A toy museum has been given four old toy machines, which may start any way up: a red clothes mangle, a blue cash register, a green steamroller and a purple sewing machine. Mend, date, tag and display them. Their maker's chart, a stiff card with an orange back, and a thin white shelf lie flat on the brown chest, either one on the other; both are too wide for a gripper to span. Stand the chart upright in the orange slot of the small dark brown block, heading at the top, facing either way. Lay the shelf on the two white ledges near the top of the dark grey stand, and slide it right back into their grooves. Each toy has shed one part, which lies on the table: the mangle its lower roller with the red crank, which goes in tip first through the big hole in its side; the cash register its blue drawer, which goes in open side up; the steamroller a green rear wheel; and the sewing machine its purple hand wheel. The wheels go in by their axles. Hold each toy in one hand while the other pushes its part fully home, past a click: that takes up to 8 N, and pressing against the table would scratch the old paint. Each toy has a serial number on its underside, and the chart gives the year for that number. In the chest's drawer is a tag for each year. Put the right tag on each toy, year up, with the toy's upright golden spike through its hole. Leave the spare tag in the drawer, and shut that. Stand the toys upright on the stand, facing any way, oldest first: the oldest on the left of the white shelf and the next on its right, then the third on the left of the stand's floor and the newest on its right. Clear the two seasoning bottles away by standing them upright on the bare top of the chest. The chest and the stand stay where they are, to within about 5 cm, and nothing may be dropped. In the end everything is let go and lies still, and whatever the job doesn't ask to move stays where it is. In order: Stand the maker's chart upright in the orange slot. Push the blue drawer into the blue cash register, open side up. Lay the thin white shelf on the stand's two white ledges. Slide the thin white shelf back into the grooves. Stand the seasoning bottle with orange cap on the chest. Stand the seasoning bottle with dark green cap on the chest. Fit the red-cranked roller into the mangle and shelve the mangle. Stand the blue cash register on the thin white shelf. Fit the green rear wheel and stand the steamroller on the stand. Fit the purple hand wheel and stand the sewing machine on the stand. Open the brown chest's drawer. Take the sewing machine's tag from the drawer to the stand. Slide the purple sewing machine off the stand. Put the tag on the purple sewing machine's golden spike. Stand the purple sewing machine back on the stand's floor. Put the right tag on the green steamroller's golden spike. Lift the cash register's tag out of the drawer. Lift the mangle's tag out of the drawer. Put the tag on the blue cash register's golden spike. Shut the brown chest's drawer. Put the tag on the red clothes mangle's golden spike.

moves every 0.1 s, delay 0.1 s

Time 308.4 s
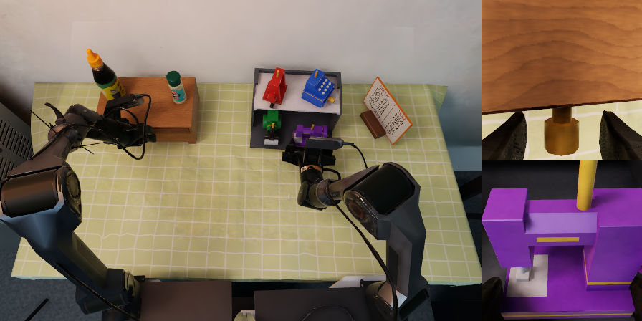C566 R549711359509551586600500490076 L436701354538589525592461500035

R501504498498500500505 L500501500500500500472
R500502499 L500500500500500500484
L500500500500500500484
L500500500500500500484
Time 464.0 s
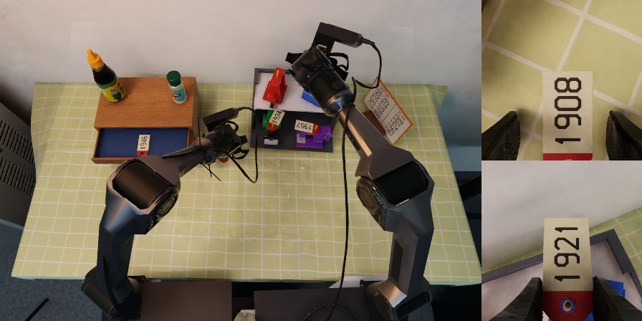C566 R551663387528574561591500459029 L486716352489595529593500537050

R501505500
R501506499
R501507499
R501507499
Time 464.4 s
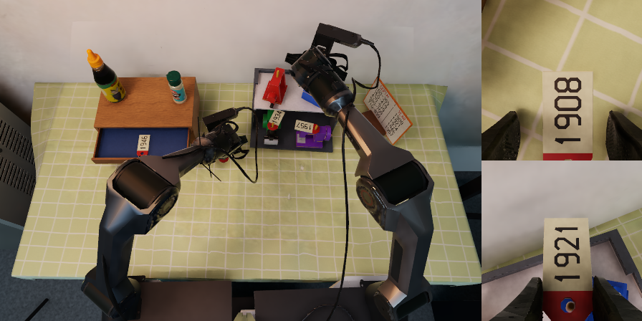C566 R551664387527574562591500460029 L486716352489595529593500537050

R502508499
R502510499
R502511499
R502512499
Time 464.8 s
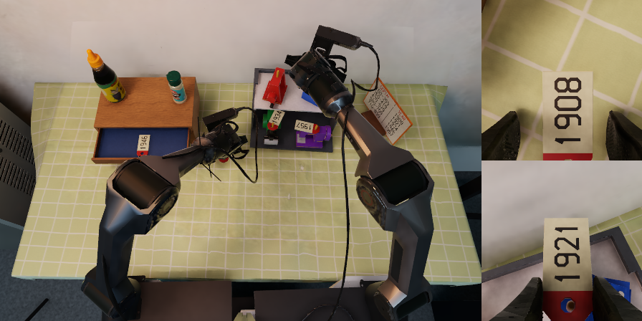C566 R551665387527574561591501459029 L486716352489595529593500537050

R500509499
R500505500
R501503500
R501502499
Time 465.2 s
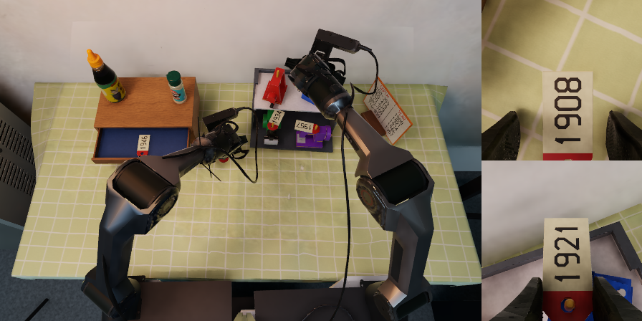C566 R551667387527574561591501459029 L486716352489595529593500537050

R501502499
R501502499
R501502499
R500501500
hold
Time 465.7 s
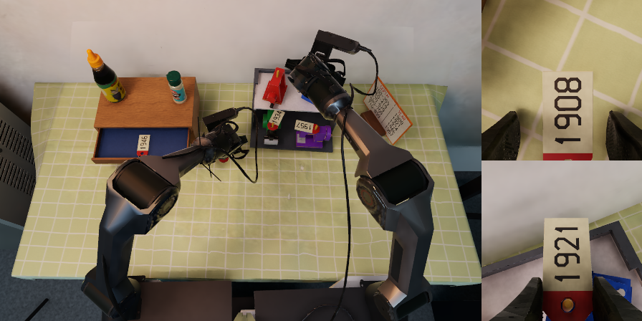C566 R551668387528574561591500459029 L486716352489595529593500537050

hold
hold
R500500500500500500514
R500500500500500500513
R500500500500500500511
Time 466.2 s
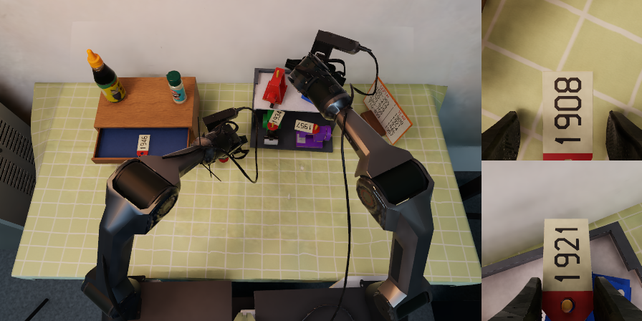C566 R551668387528574561591500459035 L486716352489595529593500537050

hold
hold
hold
hold
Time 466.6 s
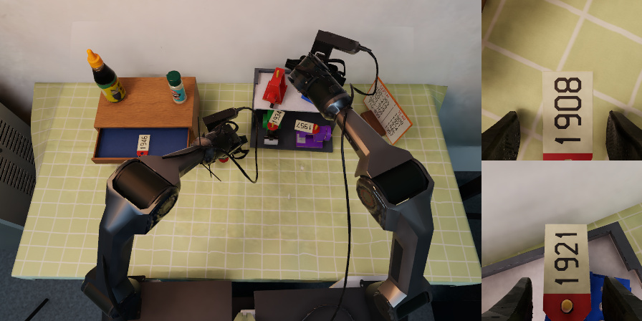C566 R551668387528574561591500459041 L486716352489595529593500537050

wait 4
R497491492 L502488496
R493482484 L503476492
R489476475500499500500 L503465490501501500500
R485472469500498500500 L503456489503501499500
R484475466500496500500 L500455490504502499460
R483480465500494500500 L497455490505503499460
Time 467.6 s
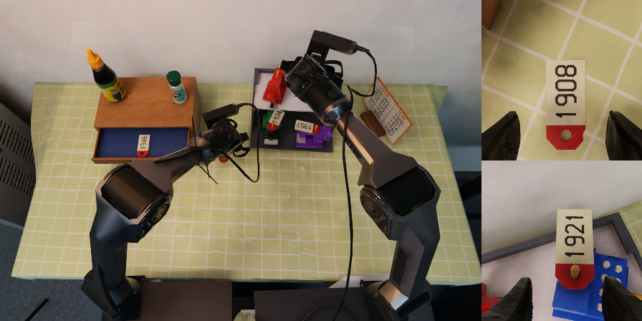C566 R547662381526574562592500461041 L487706350490595530593498537043

R480487465500492500500 L489459490505504500464
R477491466501491500500 L484461491506506500483
R472500471502490499500 L474468494507507500500
R469506477502489500500 L467474497508507499500
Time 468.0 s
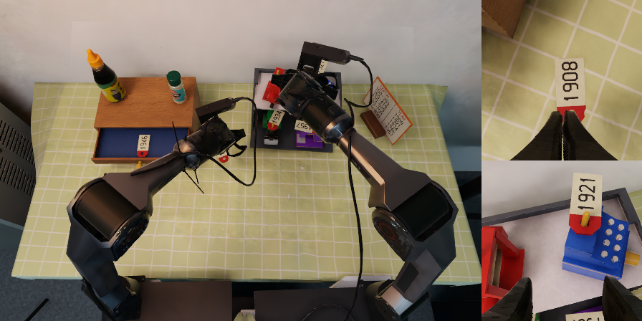C566 R539659370521574564595499470041 L484694346493593536595495532000

R468511481502488500500 L461480499508507499500
R468513482503488500500 L460484500509508498500
R468514482503488500500 L461486499510509499500
R468514481503488501500 L462488497510508499500
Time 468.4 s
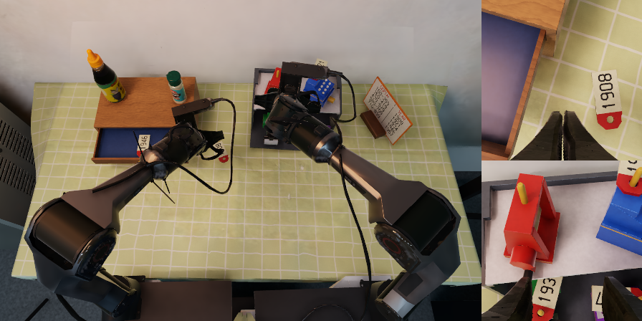C566 R528664363513573567598498483041 L471689345497591542597492525000

R469514480502488501500 L464489494511507499500
R470514479502488501500 L464490491511507499500
R471515477501489501500 L465490489512507500500
R472515476501488501500 L465490487513507501500
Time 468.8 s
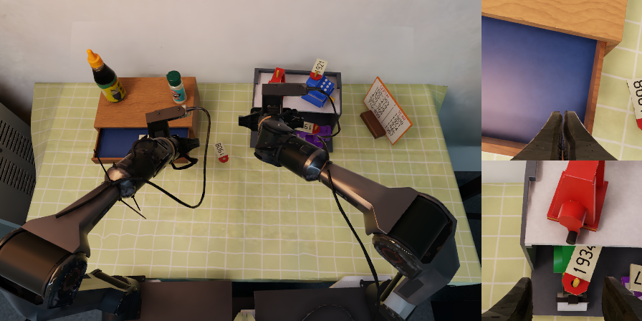C566 R518671357504572569600498496041 L458687342501586551598490516000

R473515475500488501500 L467491485514506502500
R475515474500488502500 L468493483514506503500
R476516473500488502500 L468495483515506504500
R477516472500488502500 L468496483515505506500
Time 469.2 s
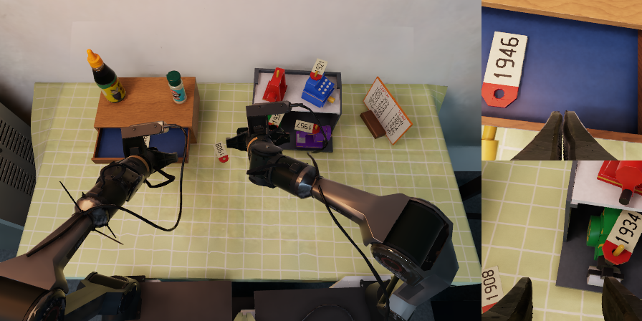C566 R509678349495573568599498510041 L446686336502579561599491509000

R477518474500488501500 L467499487515504507500
R477520476500489501500 L466502491514503508500
R478525484500490501500 L465507497513503509500
R479532490500491500500 L465509500512503509500
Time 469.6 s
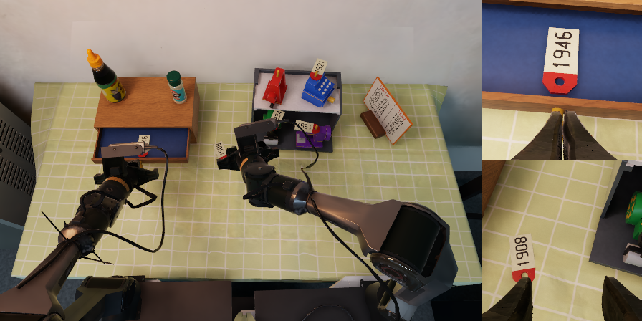C566 R501685341485573567597499523041 L434688331498571571600497505000

R481537494500491500500 L470514500511504506500
R483536496500492500500 L476518497510504502500
R488526497500494500500 L488513498507505500500
R490521499499496500500 L497509503506505499500
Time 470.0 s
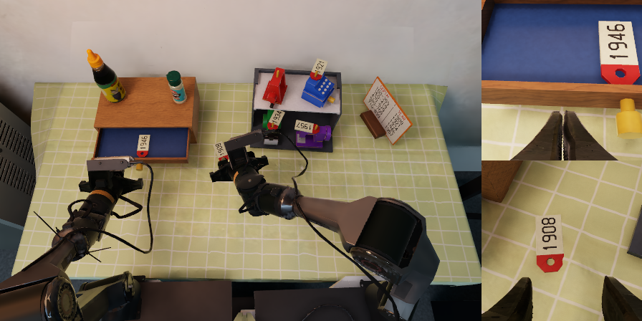C566 R495696339477573565594500533041 L423694330496563578600502504000

R493519500499497499500 L501508507504504499500
R493519500499497499500 L502508508503503499500
R494515501 L500507507503501498500
R496509502 L500504505
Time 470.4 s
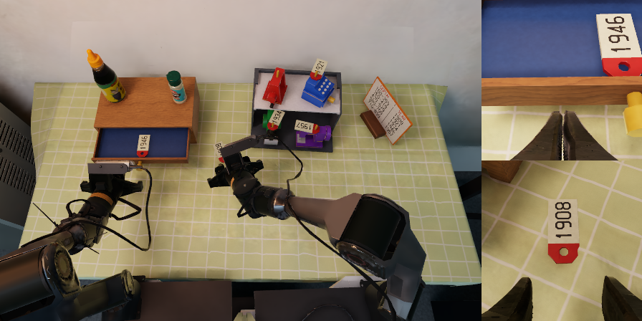C566 R492703338475574562593499537041 L423697332500561580600501499000

R496505505 L500501503
R496504506
R496504507
R497505507
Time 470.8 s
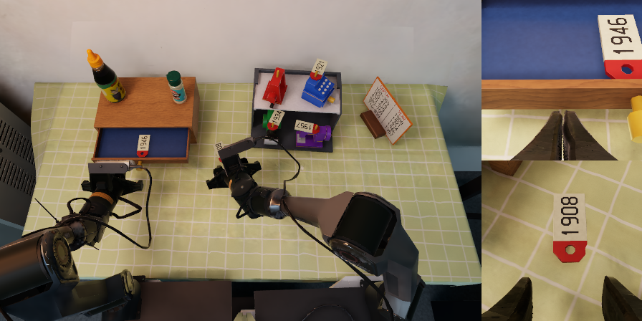C566 R491706338475574562592500538041 L423698333501560580600500499000

R497505508
R499504509
R500501507
R500499505
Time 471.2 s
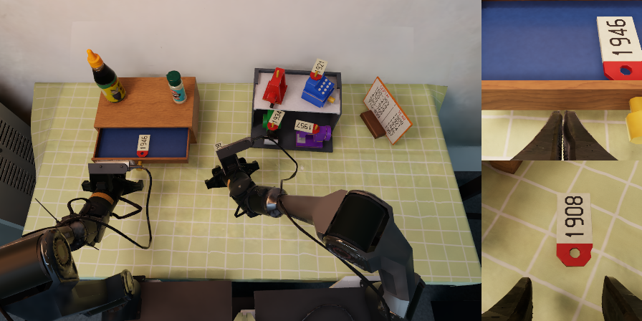C566 R490708339474574562592499539041 L423698333501559581600500499000

R500498504
R500497504
R501498504
R501498503
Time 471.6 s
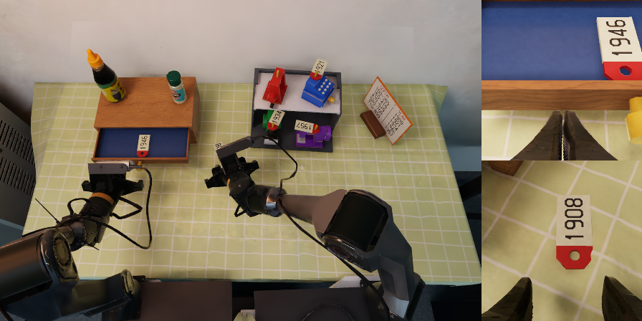C566 R489708340474574562592500539041 L423698333501559581600499499000

R501499502
hold
hold
hold
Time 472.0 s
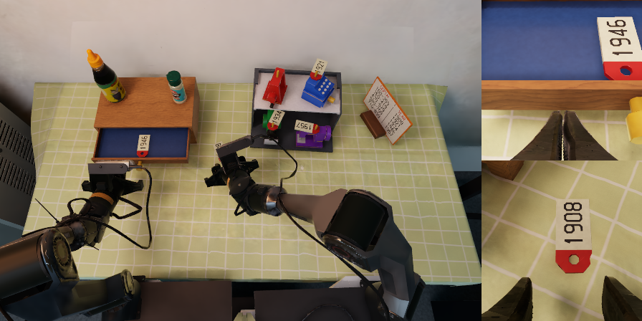C566 R489707340474574562592500538041 L423698333501559581600499499000

hold
R500505507 L500500511
R499510514 L499499522
R497515518 L499497532
R495517518 L500496537
R493517514 L500496538
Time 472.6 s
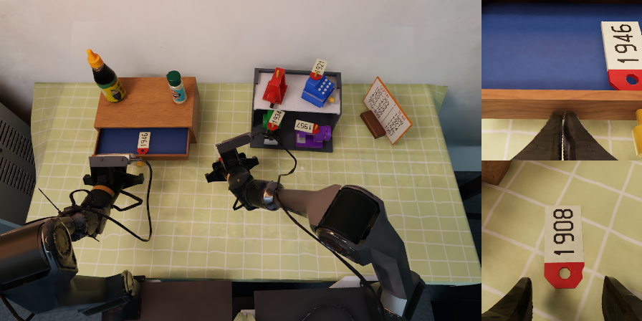C566 R490711345476574563593499536041 L423699339501559580600499500000

R492517512 L499496538
R494511507 L500497527
R495508503 L500496525
R496505500 L500496524
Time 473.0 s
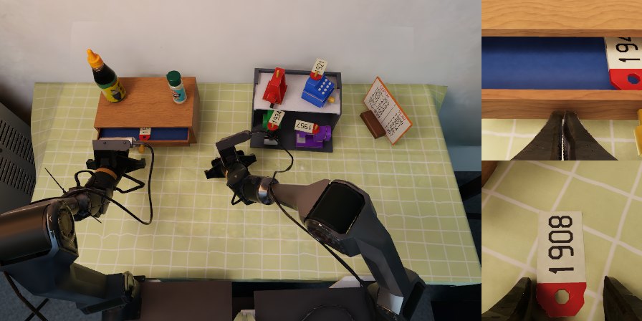C566 R488716349476574563593499536041 L423699348501560580600499500000

R497507499 L501496525
R498507498 L501496519
R499507498 L501496517
R499506497 L501496516
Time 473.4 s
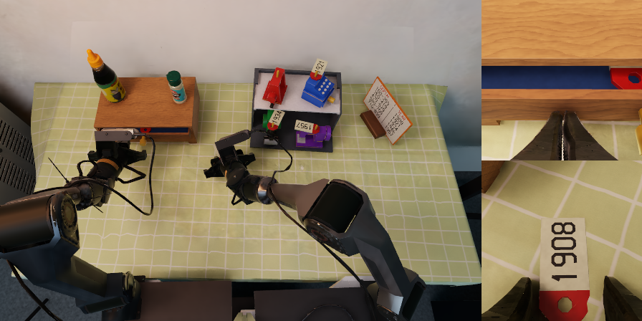C566 R488716350475573564593500537041 L422699354501560580600500499000

R499507497 L501495516
R499507497 L501495515
R499506497 L501495514
R500506496499498499460 L501495514
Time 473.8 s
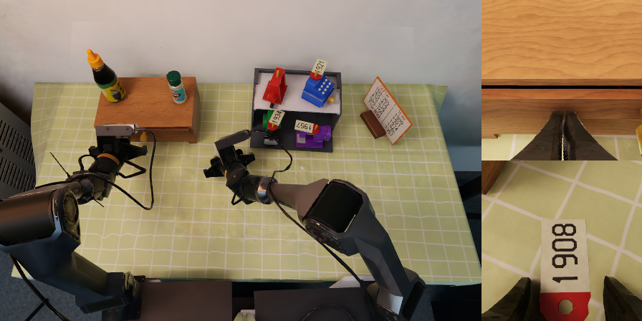C566 R488716350475573564593500537041 L422699357501560580600500499000

R500506497499498500460 L501495514
R499506496498499500471 L502495512
R500505495498499500471 L502493512
R501505496499499499471 L502492512503501500500
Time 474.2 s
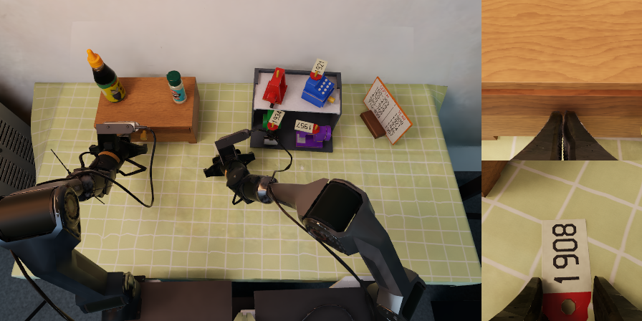C566 R487716351474572564593500537029 L422700358500561579600500500000

R501504497 L502491512503501500500
R502504497 L503491512503501500500
R502504497 L503491512504501500500
R502504497 L503491511504501500500
R502504497 L502490511504501500500
R502504497 L503490512504501500500
R502504497 L503490512504501500500
R502492498 L503486501504501500500
R502481498 L503482491503501500500
R499468498500502500490 L500473484504500502500
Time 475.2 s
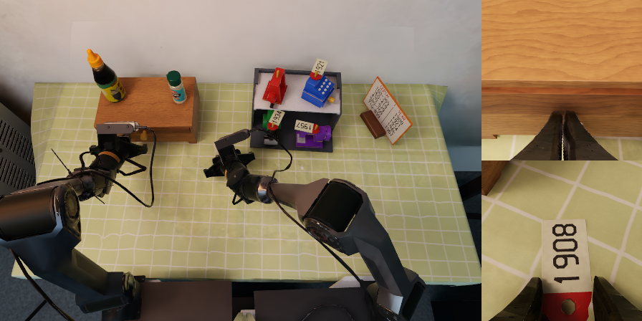C566 R487716350474573563592499538029 L422700358500561579600500500000

R495456501503505501490 L496468477503498504500
R493444507506509502490 L493468475501496506500
R492434512510511502490 L490468475499494507500
R500432516510513502490 L492468476499494507500
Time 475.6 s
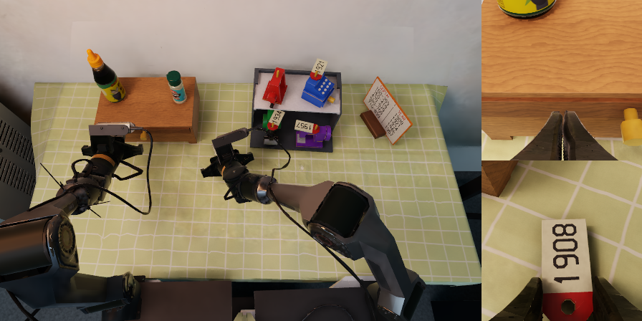C566 R486710348478575562594499534029 L421688353496557582600503502000

R508435518509514502490 L494468475499495506500
R516438520507514502490 L499470473499496504500
R520439521507514502490 L501471471498496503500
R523440519506514502490 L503473469498496502500
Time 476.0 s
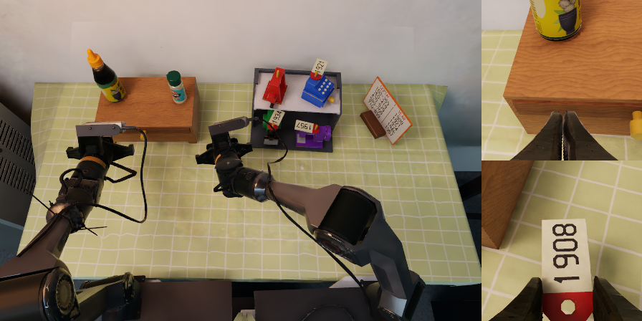C566 R488696352486571569597498523029 L419676346488555583599510508000

R527440519505515502490 L503475467498496502500
R530441517504515501490 L504477466498497501500
R531442514503515501490 L504479464498497501500
R533443510502514502490 L505483462498498500500
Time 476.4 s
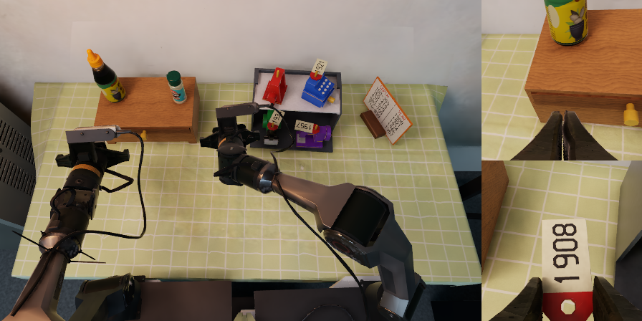C566 R494684357495569572600497509029 L419666337483554583598511513000

R534443508501514502490 L507485461498498499500
R536445506500513502490 L510489461497500498500
R537447505499512502490 L513491460497501497500
R540451506499511503490 L517495461497503496500
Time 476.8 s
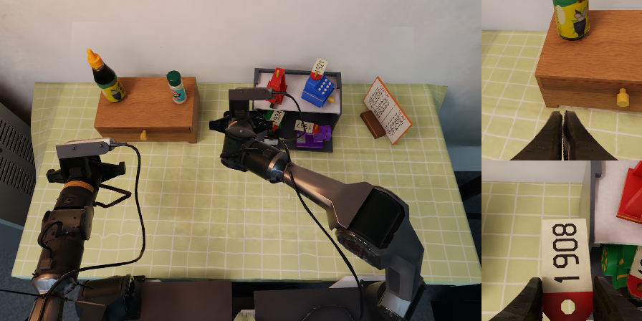C566 R503673359504571571600497497029 L421660326482554582598511515000

R540455507499509503490 L518497464497505496500
R531463506500507502490 L514501474497504497500
R527468507500505502490 L511503480497504498500
R525470507500505502490 L509503484498503498500
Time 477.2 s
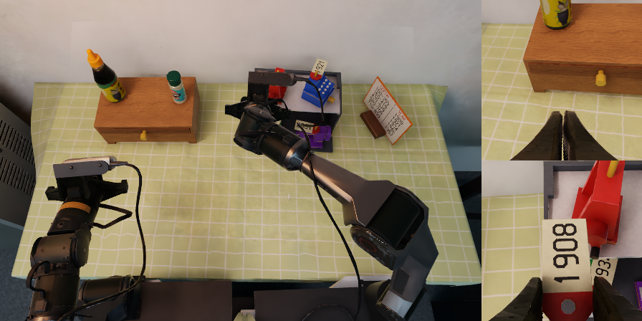C566 R513665361509573568599498489029 L426657316487555583599507511000

R524471507501504503490 L508503485498503499500
R523471506501504502490 L507503487498503499500
R517474503502503502490 L505503490
R513477504502503502490 L504503493
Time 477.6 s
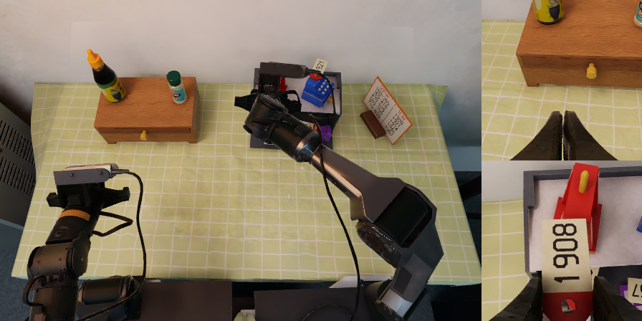C566 R519663363510575566599499486029 L428656313491555583600505508000

R510480505502502502490 L502503494
R509481507503502502490 L500503495
R509484508503502501490 L500502495
R508485508502502501490 L500503496
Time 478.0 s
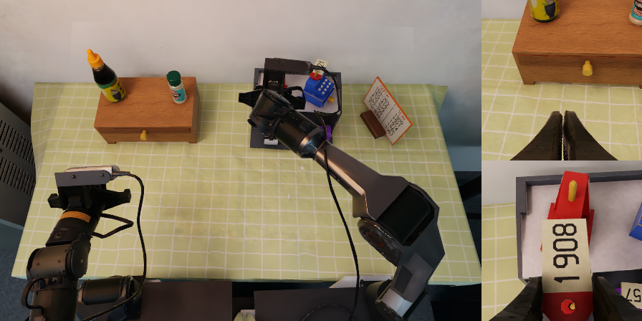C566 R521662365511575565599499485029 L429657313492556583600505507000

R506486508 L500503497
R505485506 L500502498
R504485503503501501490 L500502498
R504484502503501501490
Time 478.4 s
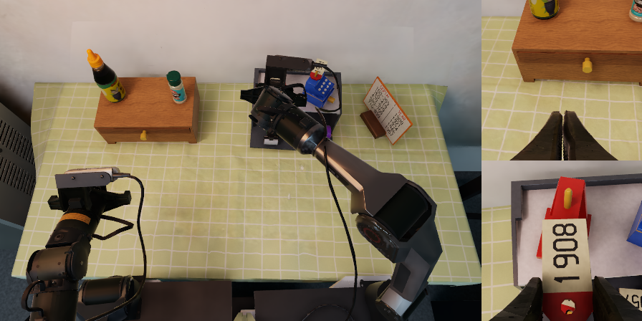C566 R522663367511575565599498484029 L429657312492556582600505507000

R503484502503501502490
R504484502503501502490
R504484502503501501490
R503485501503501501490
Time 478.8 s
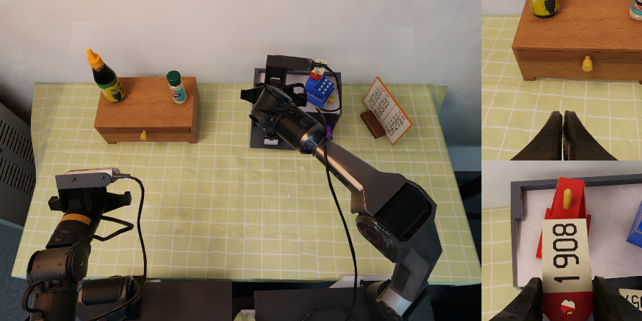C566 R522663367511575565599499484029 L429657311491556582600505507000

R503487500
R503490500
R503494500
R502498500
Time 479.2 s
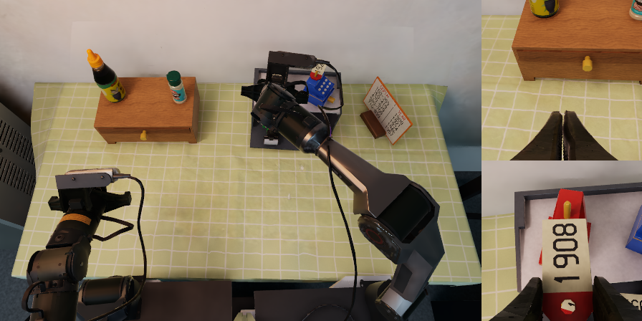C566 R522659367510574566599501484029 L429657311491556582600505507000

hold
hold
hold
hold
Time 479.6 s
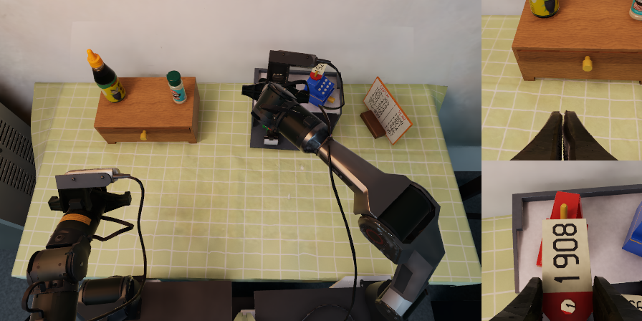C566 R523659367511574566599500484029 L429657311491556582600505507000

hold
R501500507
R502500515
R503502521
R503507522
R501510522
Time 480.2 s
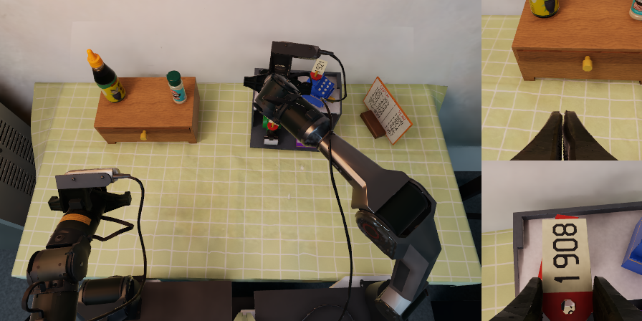C566 R524656372511572568599501483029 L429657311491556582600505507000

R501510521
R501509520
R501509518
R500509514
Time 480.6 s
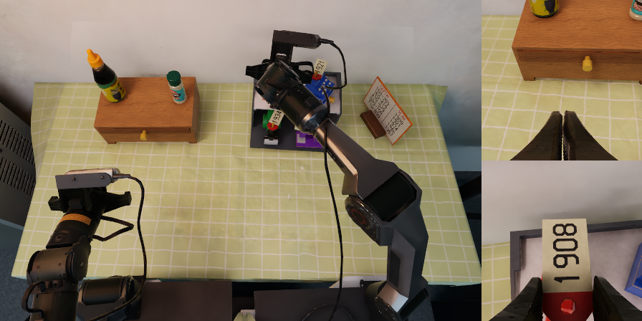C566 R525657380511572568599500483029 L429657311491556582600505507000

R500510512
R499510510
R499511509
R499510508
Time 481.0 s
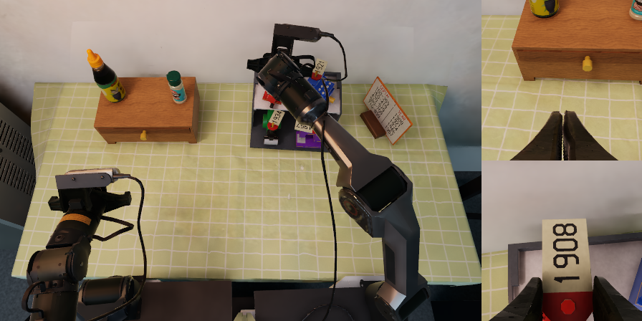C566 R526657384512573568599500483029 L429657311491556582600505507000

R499510506
R498510505
R498510506
R498510504
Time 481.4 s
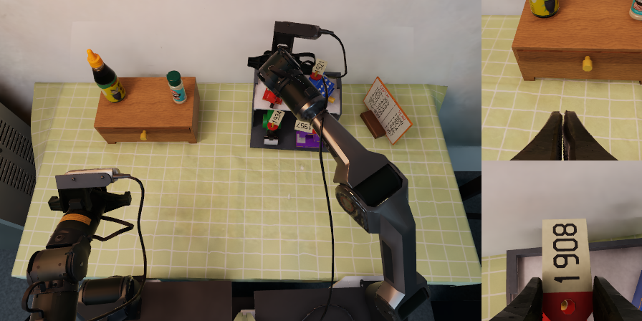C566 R526658386512573568599500483029 L429657311491556582600505507000

R498509502
R498508501
R498508500
R498508500
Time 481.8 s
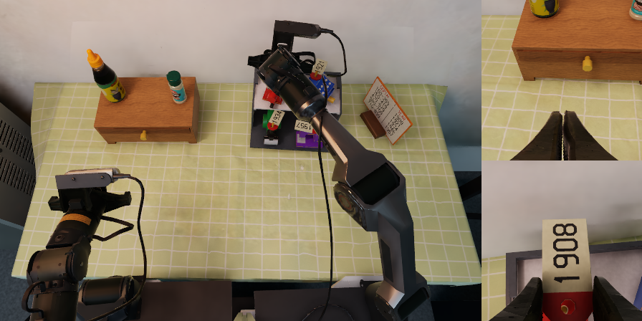C566 R526658387512573568599500483029 L429657311491556582600505507000

R498508500
R498508500
R498506500
R499503500
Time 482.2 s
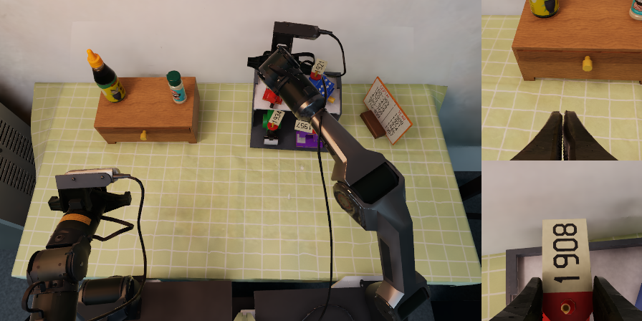C566 R526660387511574566599500483029 L429657311491556582600505507000

hold
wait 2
R500502500
R499503501
R499503501
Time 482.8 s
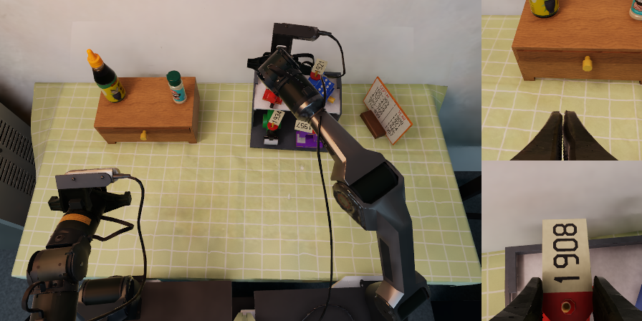C566 R526661386511574566599500483029 L429657311491556582600505507000

R499502501
R499502501
R499502501
R500500502
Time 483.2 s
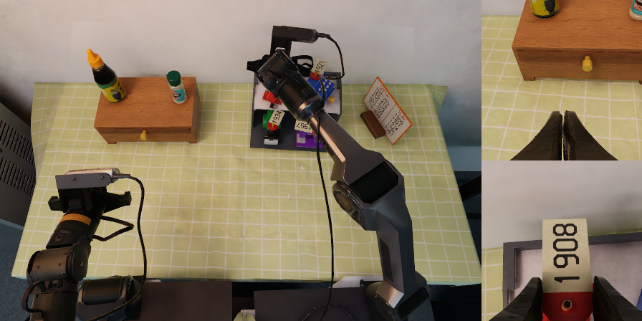C566 R526663386511575565599499484029 L429657311491556582600505507000

R500500502
R500500501
R500500501
R500501501
